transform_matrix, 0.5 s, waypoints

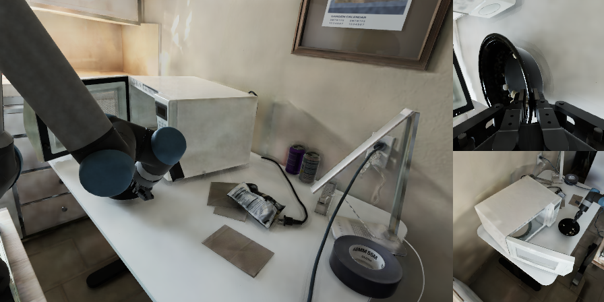R 396 97 76, 11 68 -72, -13 -71 -69, 10. Camera 51 -521 490, 71 59 -38, 67 -73 11
matrix: 0.986 -0.127 0.105 0.396 -0.165 -0.710 0.685 0.097 -0.012 -0.693 -0.721 0.076; gripper: 0.010

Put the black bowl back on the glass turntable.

matrix: 0.910 -0.377 0.173 0.395 -0.414 -0.806 0.423 0.071 -0.020 -0.457 -0.889 0.126; gripper: 0.000
